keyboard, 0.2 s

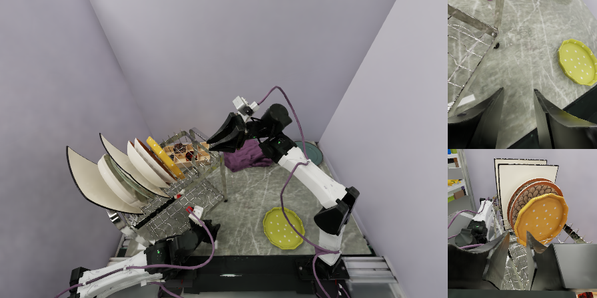R -43 368 360, -92 -17 -34, -32 -13 94, 27. L -63 736 247, 52 31 80, 84 -33 -42, 44. Camera 880, -2 74 67, 100 3 0

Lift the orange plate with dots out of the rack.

R> a28 f8 s20 k4 l1 L> x1
